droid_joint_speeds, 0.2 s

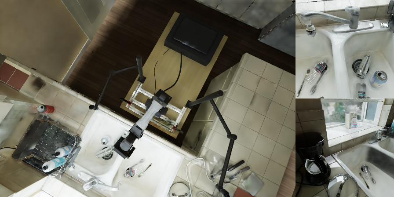R joints -10 79 61 -18 -1 0, 386 -69 171, 80 -13 -58, -17 -99 -1, 74. Camera 136 -12 1233, -13 -7 -99, -46 89 0

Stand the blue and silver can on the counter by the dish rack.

[-0.16, 0.22, -0.16, 0.36, 0.04, 0.00, 0.00]
